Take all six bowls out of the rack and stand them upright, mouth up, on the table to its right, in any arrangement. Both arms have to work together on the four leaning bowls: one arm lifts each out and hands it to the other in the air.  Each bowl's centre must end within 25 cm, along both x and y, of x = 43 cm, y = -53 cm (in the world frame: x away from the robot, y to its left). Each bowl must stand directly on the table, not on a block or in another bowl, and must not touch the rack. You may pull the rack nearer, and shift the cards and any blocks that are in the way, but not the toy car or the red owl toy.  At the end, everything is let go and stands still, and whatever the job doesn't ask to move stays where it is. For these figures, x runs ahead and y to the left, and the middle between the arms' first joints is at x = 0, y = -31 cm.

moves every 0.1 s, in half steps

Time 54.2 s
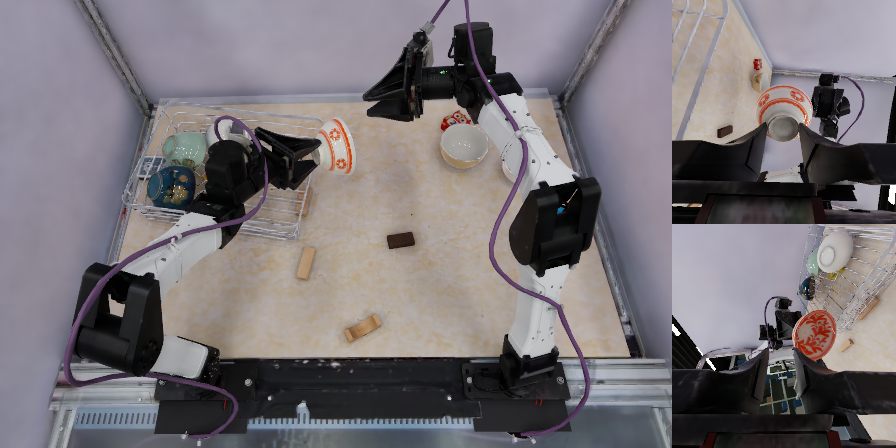C561 R508657403403519515521598506039 L484678392562520576513402515048

R492496479497494503500 L503444495518504491490
R497498490 L502468501511502495490
R501504498 L501488504
R503504503 L501496504
R501504504 L499500504
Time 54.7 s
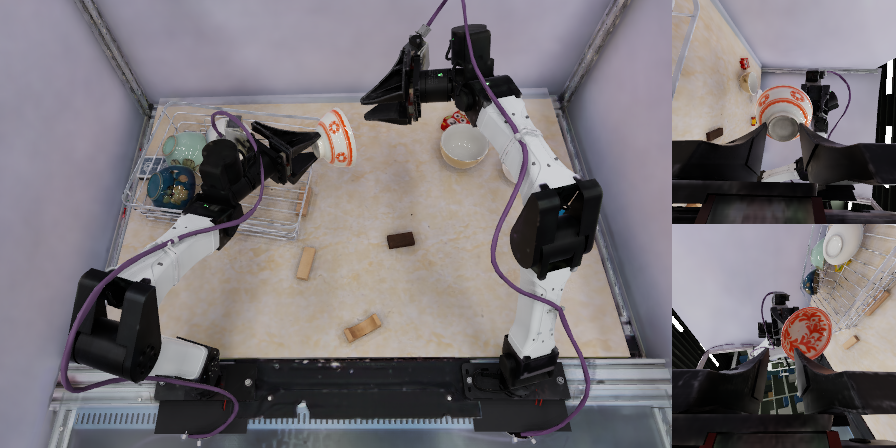C561 R507656400402518512519598506039 L484671391564510576509401506048

R501504504 L499500504
R501504504 L499500504
R501504504 L499500504
R501504504 L499500504
R501504504 L499500504
R501502504 L499502504
R501502504 L501504504
R501502502 L501508502
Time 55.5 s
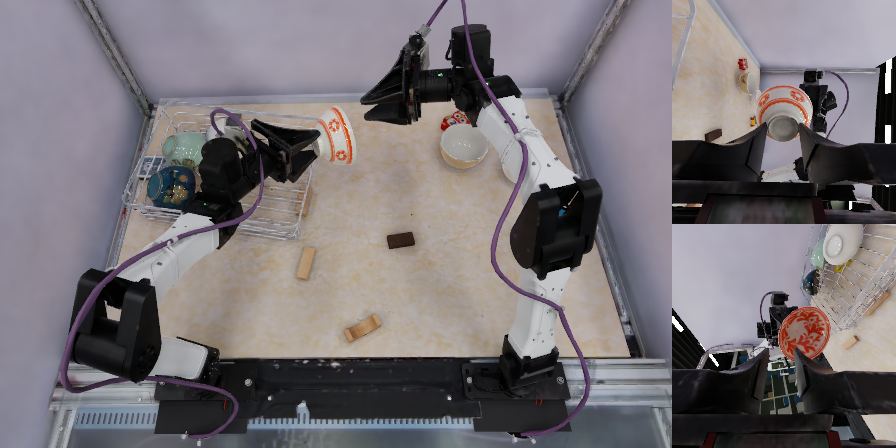C561 R507656400402518512519598506039 L484670392564510576508400505048

L501508502
L501508502
L501508502
L501508502
L501508502
L500506500
hold
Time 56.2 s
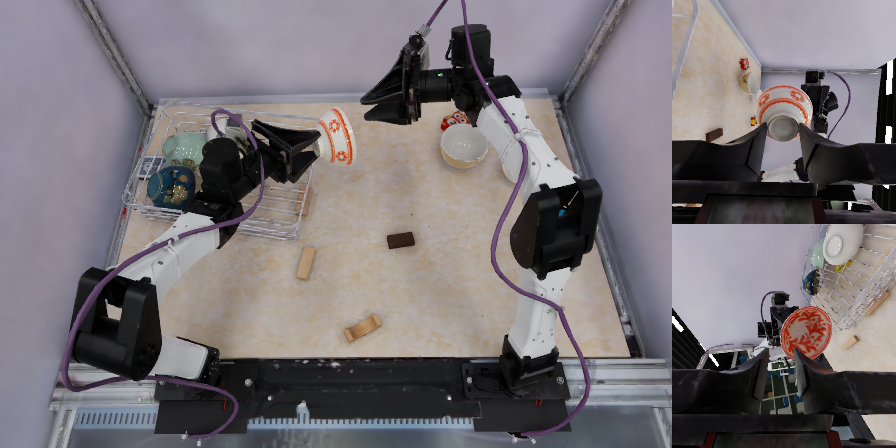C561 R507656400402518512519598506039 L484671392564511576509401506048

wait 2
R480506501501504498500
R459510501501506496500
R436514495502508493500
R422514486503506495500
R427512485503506497500
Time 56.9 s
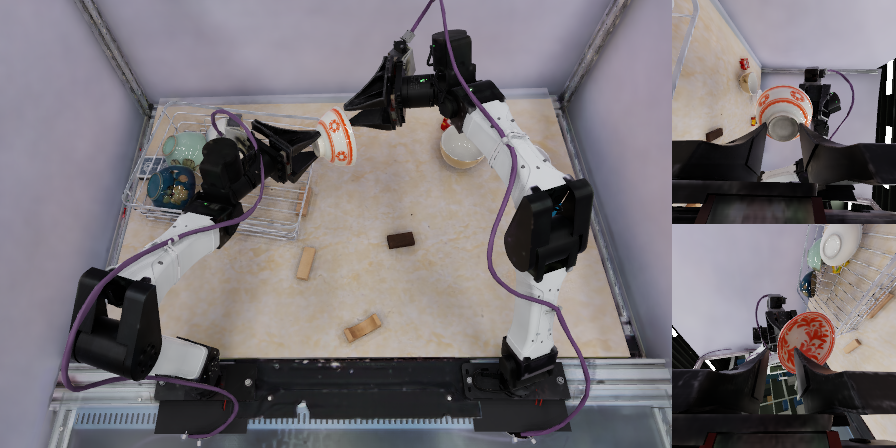C561 R499659399403521513522597505039 L484671392564511576509401507048

R439508488504508499500
R466496497504508501461
R484484502507506502461
R497478503507504502475
R501486502504504501495 L500488500
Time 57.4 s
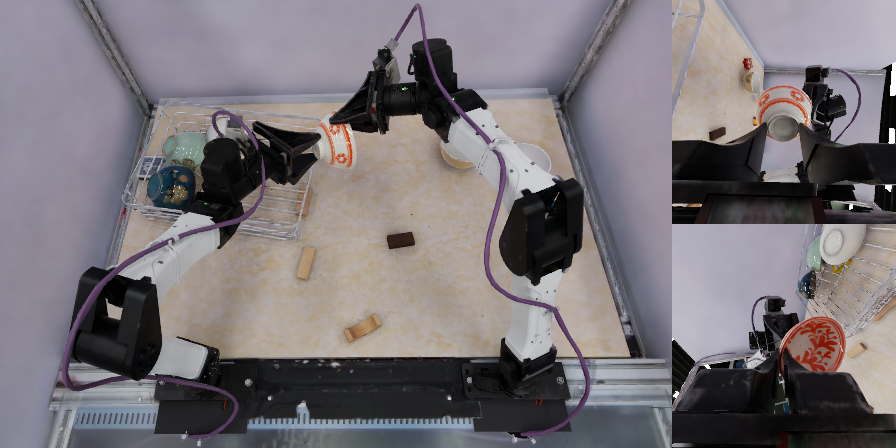C561 R492662397404523515524597504005 L484672392564513576510401508048

R501486502504502501495 L500488500
R501486502504502501495 L500488500
R500486500 L500488500503500497524
R500486500 L500490500503500497524
R500486500 L500490500503500497522
R499486496 L499504498
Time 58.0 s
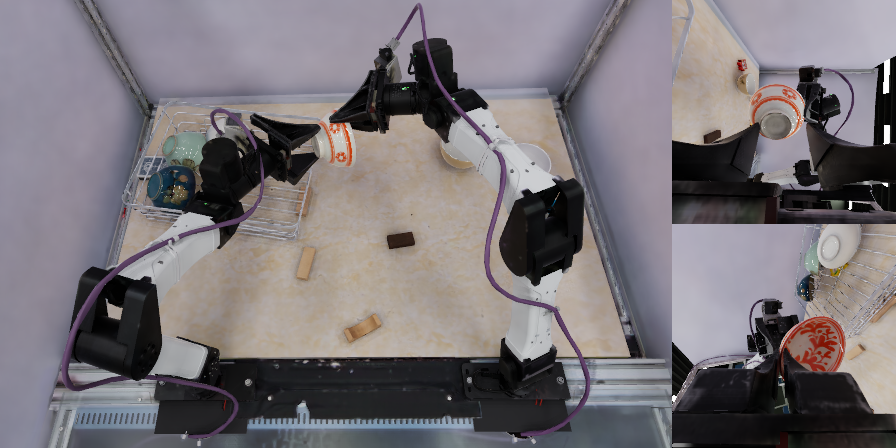C561 R492662398404524517525597505005 L484670392564509577508400505072

R498486494 L499510498
R498486494 L499510498
R501486496 L499510498
R507504494509500494495 L481518505494496510500
R513522494513504486495 L461526511492490517500
R525544493518506476495 L444540532487484528500
R533562493520508468495 L438552548484478540500
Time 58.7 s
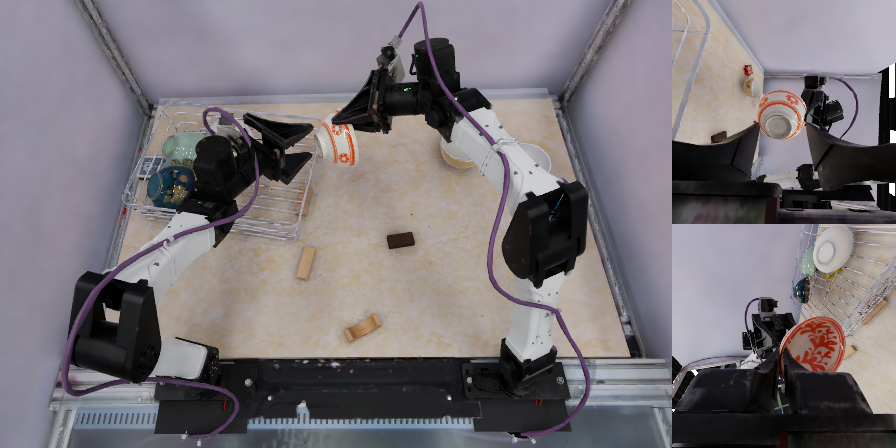C561 R493663397406527520530595511005 L479670394560513579512401507071

R541584491520506459495 L443562559482476548500
R545602492517506456495 L447580564477476554500
R551608490517504454495 L449600564470478556500
R555610487514502453495 L446608560468478556500
R556600487514502453495 L444604553468480556500
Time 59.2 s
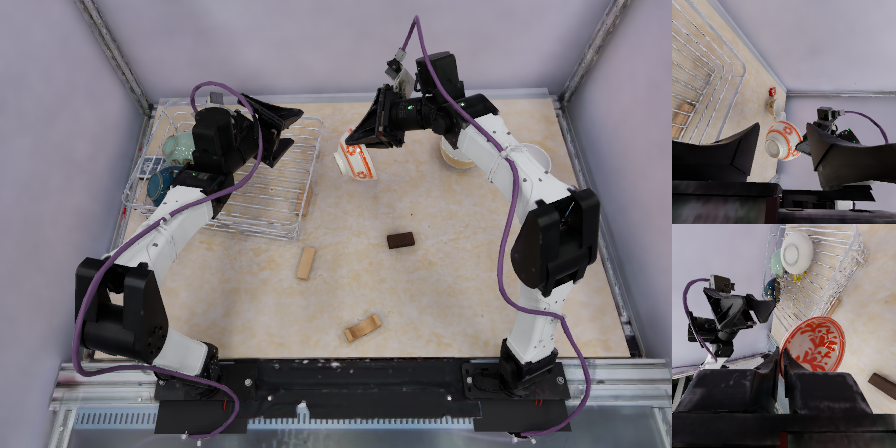C561 R500675395415545526551584521005 L472674406543530585535408515071

R558594486517500454495 L444596544468480558500
R559590490517502454495 L444590538468482558500
R561588494517502454495 L444588532466484559500
R561588502518502454495 L446586523466486557500
R561588504519502455495 L448586516464486558500
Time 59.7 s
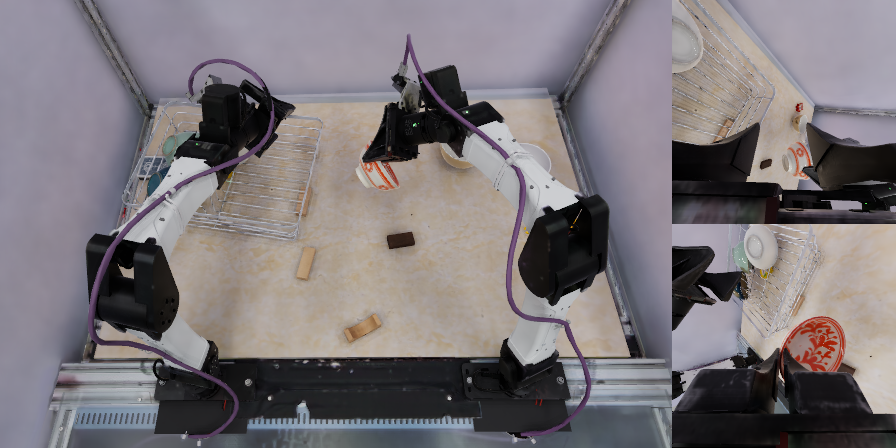C561 R509686393428561534569566530005 L464681415523548585557423529071

R561588504517500454495 L453580509462486558500
R561584504517500454495 L456574506462486558500
R562578506518500454495 L466564503464488559500
R563578504518500454495 L473562499464488559500
R566574505518500454495 L468560498467488561500
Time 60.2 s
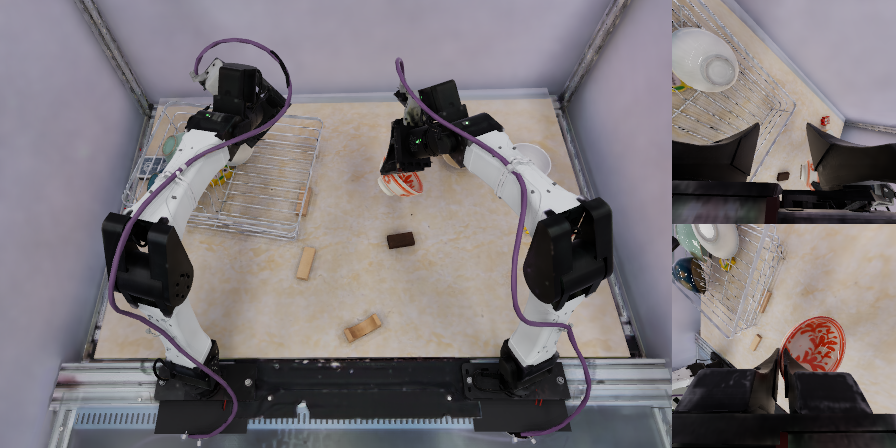C561 R518696394443571540582546535005 L460683420503559580570442540071

R566570507518500454495 L465560499467488561500
R565564509518498454495 L454564500469486562500
R563562510520498453495 L451562501469486562500
R562558508520496453495 L448564500469486562500
R562556508518496454495 L446560500470486564500
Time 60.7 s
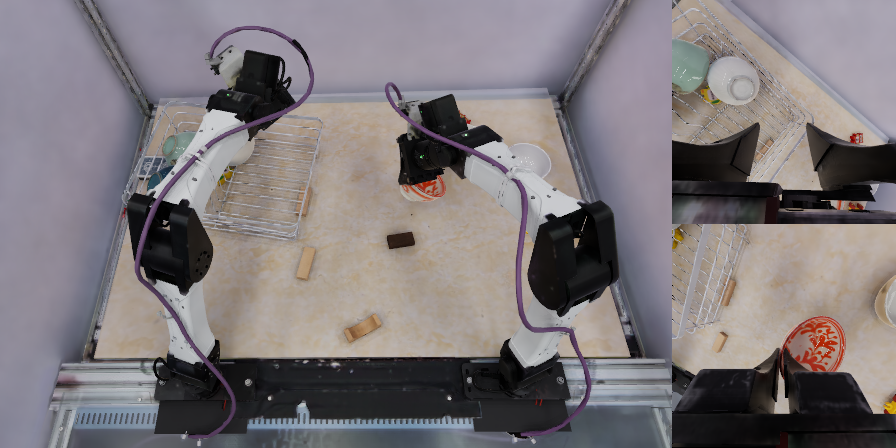C561 R529706393462580547590519540005 L455686426477563574580469551071

R564552507518496454495 L444558501472486564500
R567552509518496452495 L444558499472486564500
R566554507518496452495 L444556499472486564500
R566554505516496452495 L444552499472486564500
R564556505515496455495 L446552498471486562500
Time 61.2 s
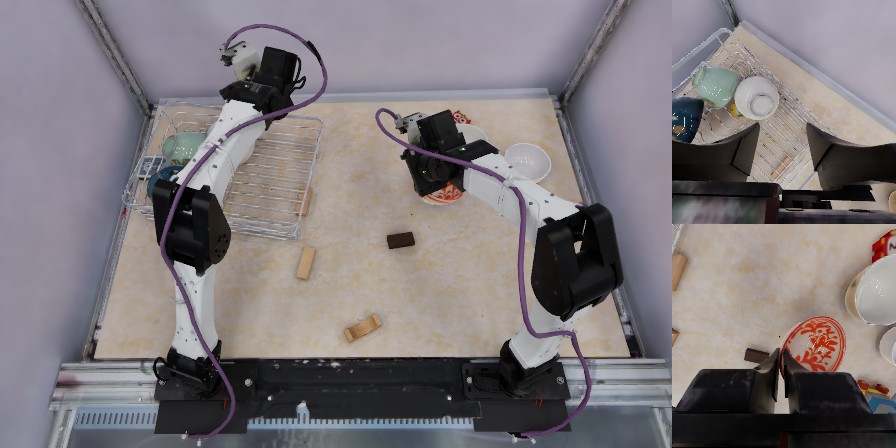C561 R538713393479582553590495544005 L448691431454558568581496559071

R564558505515498455495 L448552498471488560500
R556564501512498459495 L449556495472488555500
R549564497509498464495 L454556492472490551500
R540558495505498472495 L458550491475492544500
R533548499504500478495 L462546490478494535500
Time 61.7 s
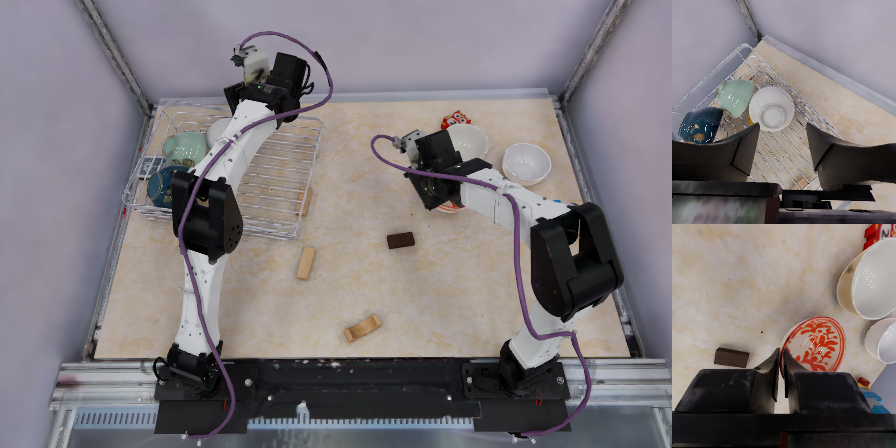C561 R545722392491583555586479546005 L442697433439551561576518562071

R527542501504502482495 L466542491481494528500
R523542500502502485495 L468540490483494523500
R522542496500502485495 L470548489483494521500
R523544494498502486495 L472554489481496522500
R523546492496502485495 L470558488481496520500
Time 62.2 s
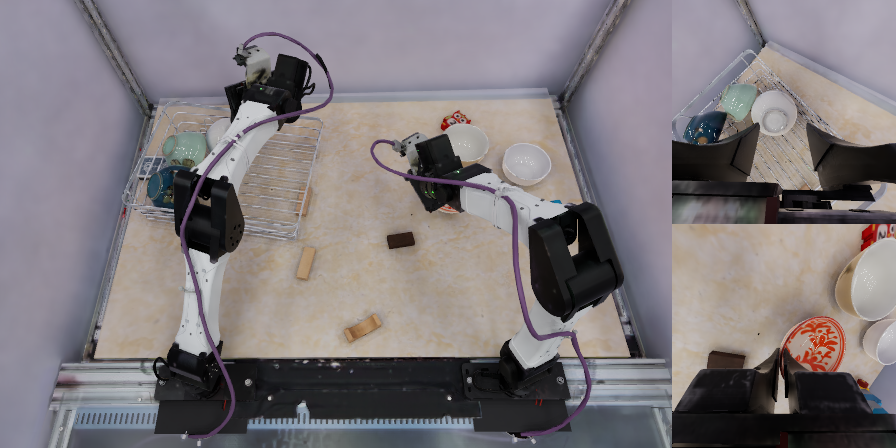C561 R546724393491581557586477546005 L441697434436547561575521562071

R522548490496502485495 L467564484479494520500
R522548490496502485495 L467562484479494520500
R522546490496502485495 L469554484480494518500
R522544490494502485495 L472552483480494518500
R521540492494502485495 L474550482479496516500
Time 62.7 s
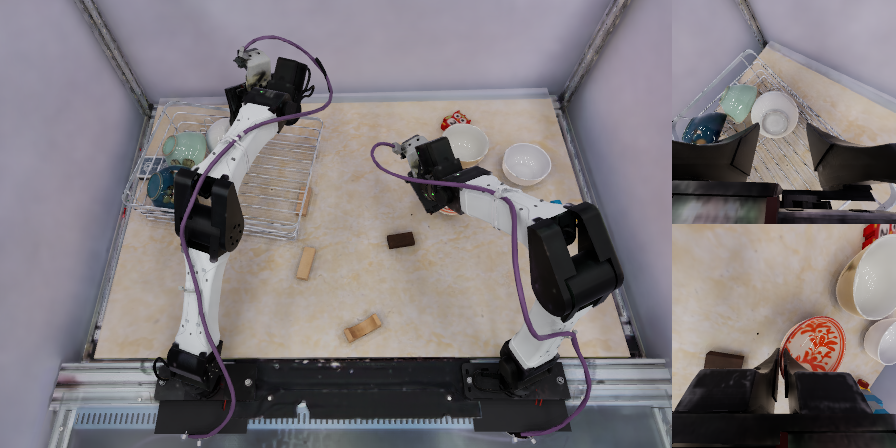C561 R546725392492581558586476546005 L440699435435547561575523562071

R521540492494502487495 L474550480479496516500
R521540492494502487495 L476550480479496516500
R518538491494502487495 L478546481481496513500
R514532492495502489495 L484530488486496510500
R509518495496502495495 L491512490491498506500
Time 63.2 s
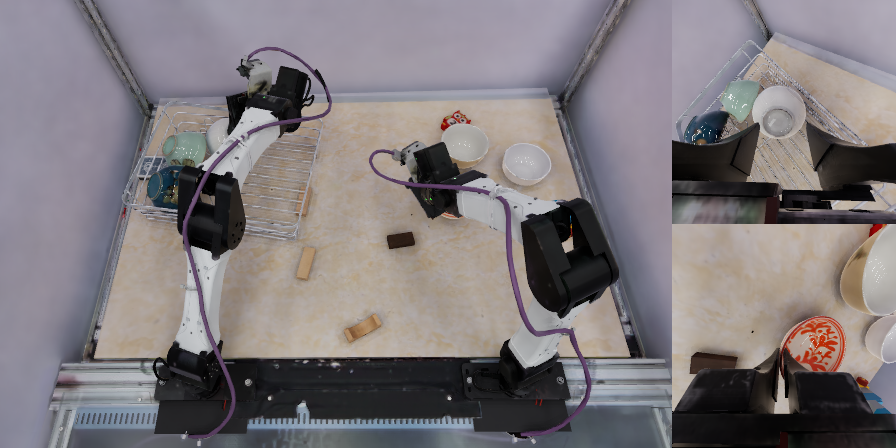C561 R548729391497583556584472546005 L437706433432547556572532561071

R502506499 L496496493
R501504498 L499490496
R501504496 L502490499
R501504496 L502490501
R499504496 L502490501
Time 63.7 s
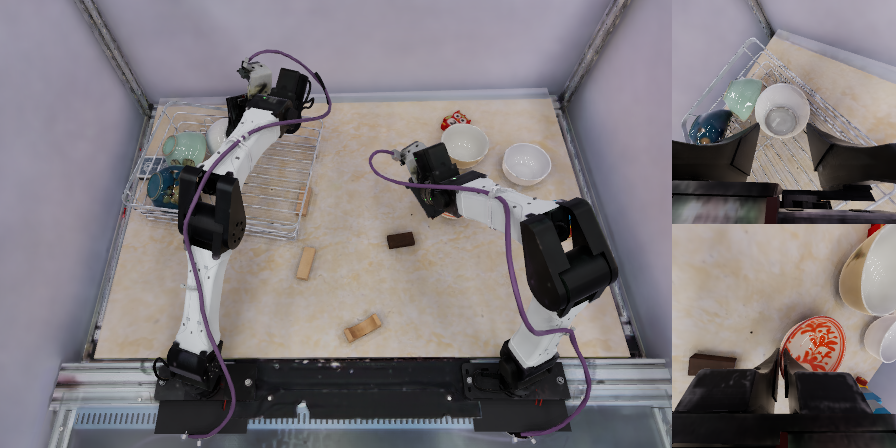C561 R549729392497582557584471545005 L436707432430547554571535561071

R499504496 L502490501
R501504496 L503490503
R501504496 L503490503
R499504496 L502490501
R499504496 L502490501
R499504496498500501534 L495498505505502496500
R499504496498500501534 L486508508507502496500
R499504496498500501529 L481516505508502498500
L476518504
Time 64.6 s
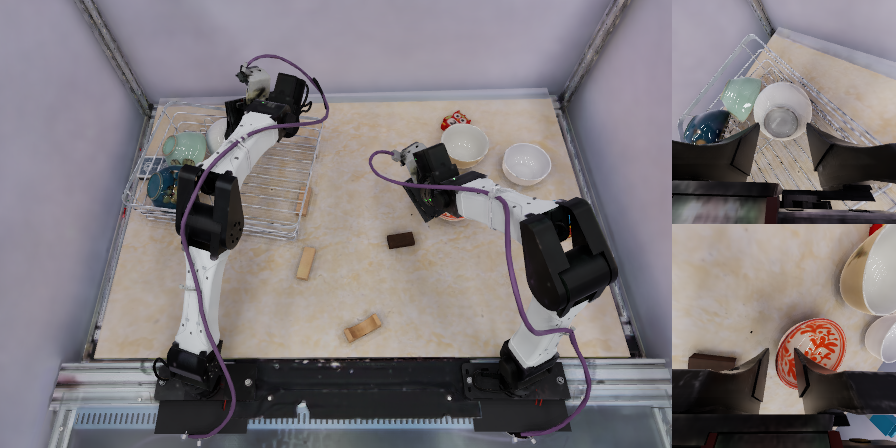C561 R549730391498582557584471546038 L435710432430547554571536561071

L486502508505502496500
L496490509507502494500
R501488496 L500486508505502495493
R502476491498500499500 L502486508505502495493
R502460485495500497500 L502486506505502495488
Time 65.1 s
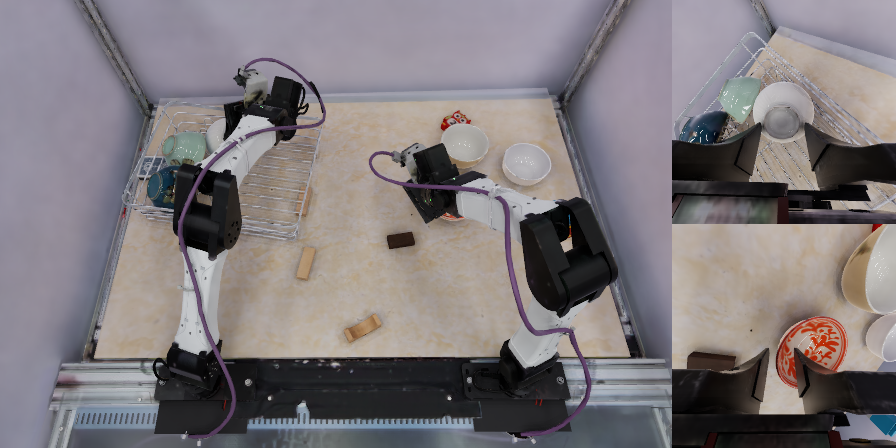C561 R549730391498583556584471546038 L433712432430546554571536561066

R504442482 L502486506505502495492
R496414486499500502500 L502486506505502495487
R490386492504500505500 L502490506505502495491
R472368503509502518500 L502492506503502497460
R460366505509502526500 L503496503503502497460
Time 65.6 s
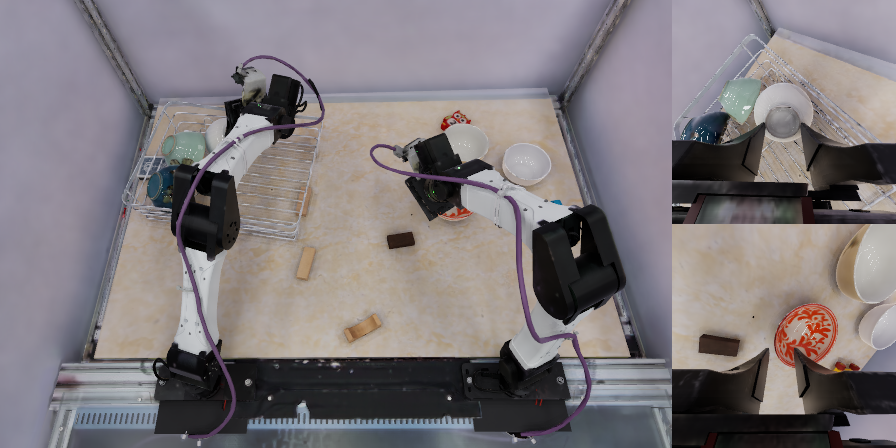C561 R549721387499586551585474547038 L433710432431547555571534561054

R452382500505504534500 L505494503504502499460
R448394498502504537500 L505492503504502499460
R447404494500502539500 L507492502
R446406492498502540500 L509490502
R444404492501502541500 L510478499502500499490
